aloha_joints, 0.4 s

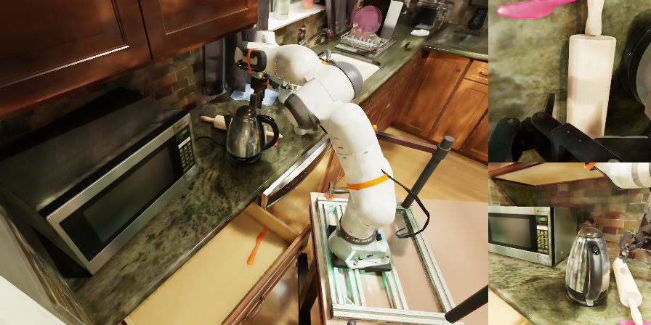R joints -11 31 -56 -91 34 99 -58, 383 -503 124, 6 17 -98, 26 95 18, 88. Camera 344 591 843, 6 -72 -69, -100 -9 0
[-0.197, 0.541, -0.983, -1.589, 0.593, 1.736, -1.019, 1.00]

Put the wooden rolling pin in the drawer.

[-0.247, 0.632, -0.938, -1.467, 0.635, 1.699, -0.964, 1.00]
